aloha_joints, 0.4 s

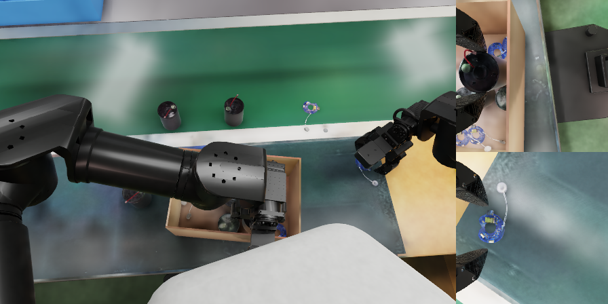R joints -61 -62 85 -80 16 -9 63, 435 -401 22, 1 -1 -100, 86 50 0, 63. L joints -89 20 -108 -118 -14 4 -75, 270 -45 141, 0 0 -100, 15 99 0, 59. Camera 148 28 861, 38 -2 -93, -7 -100 0
[-1.561, 0.341, -1.891, -2.057, -0.244, 0.070, -1.315, 0.64, -1.060, -1.087, 1.476, -1.395, 0.287, -0.164, 1.093, 0.69]

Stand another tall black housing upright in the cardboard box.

[-1.494, 0.339, -1.900, -2.030, -0.308, 0.067, -1.315, 0.56, -1.050, -1.069, 1.482, -1.369, 0.294, -0.171, 1.076, 0.69]
